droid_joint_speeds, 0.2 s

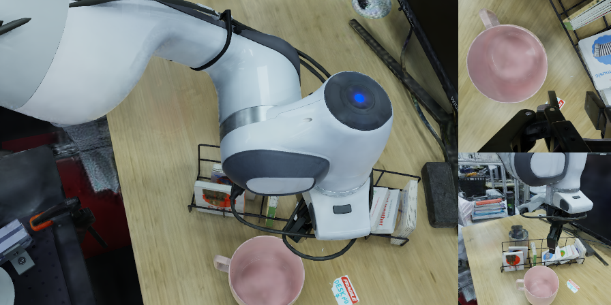R joints 15 12 -29 -122 8 133 43, 551 -134 182, 0 0 -100, 89 46 0, 36. Camera 329 -344 957, 17 42 -89, 92 -38 0

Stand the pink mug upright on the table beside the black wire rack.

done
